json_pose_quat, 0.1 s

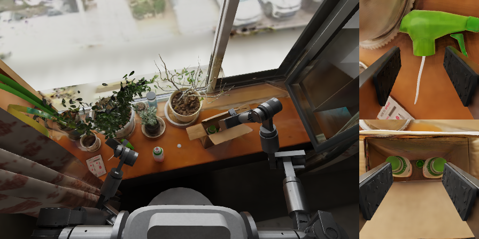R 536 -236 295, 35 14 -93, 37 -93 0, 52. L 458 367 63, 36 21 -91, -50 -78 -37, 45. Camera 71 20 1309, 42 0 -91, 1 -100 1
{"right": {"position": [0.536, -0.236, 0.295], "rotation": [0.036, -0.963, -0.187, -0.189], "gripper": 0.052}, "left": {"position": [0.458, 0.367, 0.063], "rotation": [0.156, -0.933, 0.290, -0.142], "gripper": 0.045}}

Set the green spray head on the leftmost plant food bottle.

{"right": {"position": [0.535, -0.237, 0.291], "rotation": [0.035, -0.964, -0.184, -0.187], "gripper": 0.051}, "left": {"position": [0.460, 0.372, 0.054], "rotation": [0.138, -0.938, 0.282, -0.150], "gripper": 0.044}}
